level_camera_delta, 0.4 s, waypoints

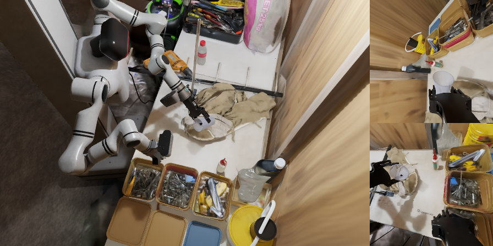R -102 1172 424, 25 96 11, -11 14 -99, 7. L 86 1159 594, 60 59 -55, -61 77 16, 52. Camera 1327, 0 89 45, 100 0 0

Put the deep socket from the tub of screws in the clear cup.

R590470580498456470493 L501499500499500501494
